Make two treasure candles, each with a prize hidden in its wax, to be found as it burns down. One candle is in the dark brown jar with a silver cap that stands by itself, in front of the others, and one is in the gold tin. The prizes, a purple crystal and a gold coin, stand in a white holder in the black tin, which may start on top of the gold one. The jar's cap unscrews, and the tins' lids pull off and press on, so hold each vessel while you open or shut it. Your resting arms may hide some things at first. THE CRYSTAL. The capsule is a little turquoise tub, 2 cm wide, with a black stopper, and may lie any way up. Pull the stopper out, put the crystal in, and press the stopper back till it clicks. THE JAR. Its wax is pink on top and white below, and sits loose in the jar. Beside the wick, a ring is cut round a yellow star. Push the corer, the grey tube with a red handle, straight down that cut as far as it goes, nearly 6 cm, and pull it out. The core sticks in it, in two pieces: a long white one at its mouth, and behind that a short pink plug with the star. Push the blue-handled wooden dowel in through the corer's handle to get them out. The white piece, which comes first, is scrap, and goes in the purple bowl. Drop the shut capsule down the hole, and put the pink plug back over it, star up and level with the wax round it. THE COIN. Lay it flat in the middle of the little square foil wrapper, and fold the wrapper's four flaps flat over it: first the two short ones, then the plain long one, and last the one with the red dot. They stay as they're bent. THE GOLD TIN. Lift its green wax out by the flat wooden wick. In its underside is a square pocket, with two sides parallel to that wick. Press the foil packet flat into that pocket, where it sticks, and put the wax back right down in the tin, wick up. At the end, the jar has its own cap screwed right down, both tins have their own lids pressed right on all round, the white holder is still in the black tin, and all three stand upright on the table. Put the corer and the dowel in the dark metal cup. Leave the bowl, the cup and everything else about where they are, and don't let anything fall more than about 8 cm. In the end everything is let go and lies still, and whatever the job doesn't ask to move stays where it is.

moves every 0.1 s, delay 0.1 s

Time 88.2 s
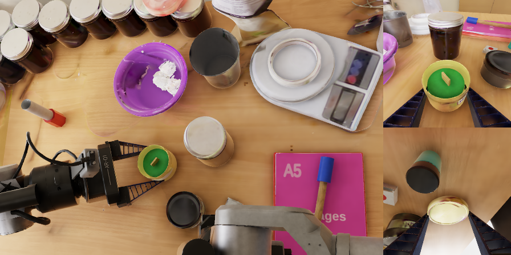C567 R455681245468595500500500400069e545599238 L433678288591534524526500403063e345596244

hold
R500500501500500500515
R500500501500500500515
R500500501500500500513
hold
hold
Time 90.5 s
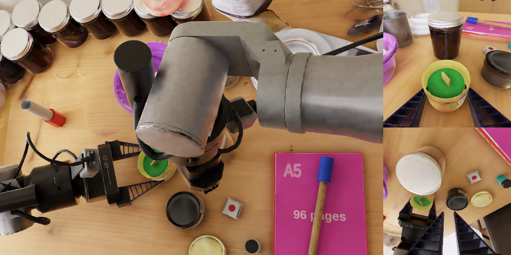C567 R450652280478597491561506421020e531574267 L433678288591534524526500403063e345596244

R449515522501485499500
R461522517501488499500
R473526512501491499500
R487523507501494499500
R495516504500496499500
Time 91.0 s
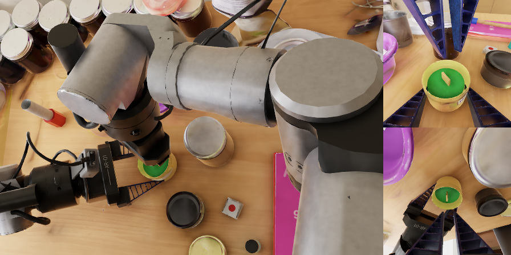C567 R433662287481597488576507435020e507579273 L433678288591534524526500403063e345596244

R499508501
R500502499
hold
hold
R499506498500504500500
R499513498500508500500
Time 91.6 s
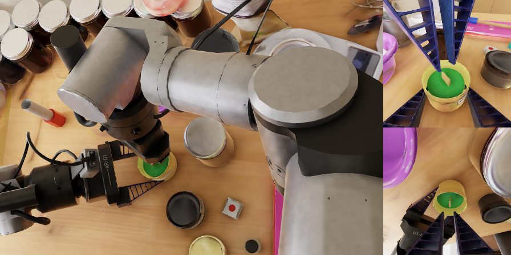C567 R432666288482598488577506436020e503580273 L433678288591534524526500403063e345596244

R500516497500504501500
R499517498
R499512499
R500507499
R500503500500500500481
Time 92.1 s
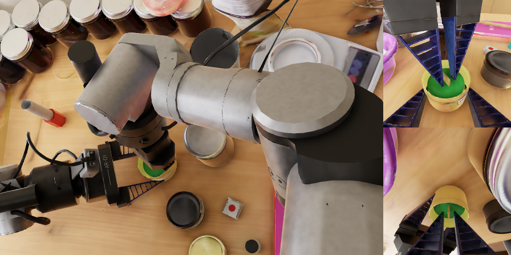C567 R432673288481597489573507432020e503584271 L433678288591534524526500403063e345596244

R500501500500500500481
R499500500500500500494
hold
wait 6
R499496500
R499492500
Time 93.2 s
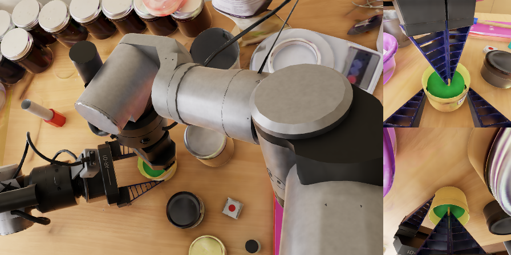C567 R432673288481598489573506432003e503583271 L433678288591534524526500403063e345596244

R499482500
R498474501
R498472501
R498472501
R503474493501497500498
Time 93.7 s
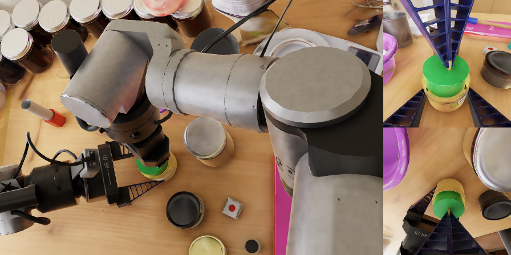C567 R432662288481598488573506432003e507579273 L433678288591534524525500403063e345596244

R507478485500495500498
R518482469499492499498
R528484459500491498498
R538492462499490499498
R544498469499490499498
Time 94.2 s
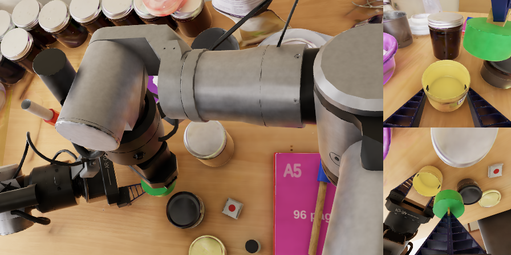C567 R442654275485598486580504440003e517575273 L433678288591534524525500403063e345596244

R547508491499491498498
R546515508498490499498
R536522516498493498498
R523527515499495498498
R510522508499497499498
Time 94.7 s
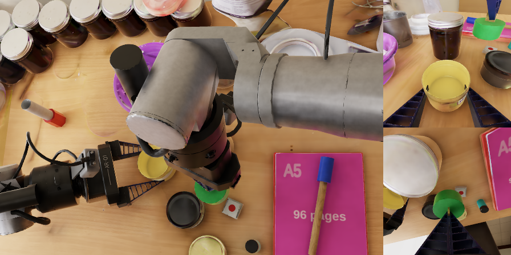C567 R464663274490598482590500456003e530576268 L433678288591534524526500403063e345596244

R504515503499498500498
R500506500
hold
hold
hold
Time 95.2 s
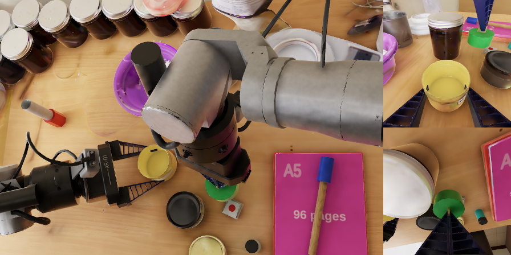C567 R465666275491598481590500457003e530578267 L433678288591534524526500403063e345596244

R502500493
R504500485500501499498
R506503479
R506505477501500500498
R504506484
R501505492
